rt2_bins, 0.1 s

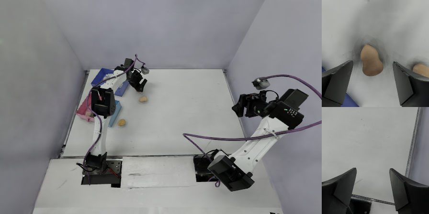R 209 -391 300, 80 16 -57, 19 -98 1, 61. L 546 129 39, 34 -44 -83, -78 -63 2, 72. Camera -125 2 855, 52 -3 -86, -3 -100 2

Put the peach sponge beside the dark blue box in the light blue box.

0 128 128 128 128 128 128 74 128 128 126 128 128 128 40
